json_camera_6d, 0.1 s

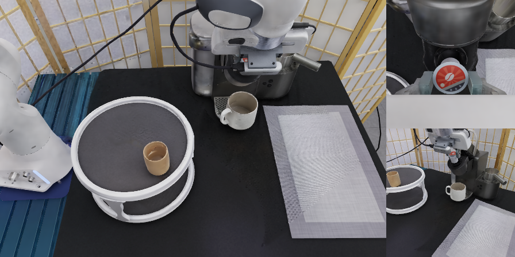R 140 -173 698, -1 21 98, 100 -2 1, 49. Camera 785, 0 -58 -81
{"arm": {"position": [0.140, -0.173, 0.698], "rotation": [-0.023, -0.978, 0.206, 1.000, -0.020, 0.015], "gripper": 0.049}}

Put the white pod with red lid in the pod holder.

{"arm": {"position": [0.142, -0.184, 0.712], "rotation": [-0.014, -0.978, 0.210, 1.000, -0.012, 0.013], "gripper": 0.048}}
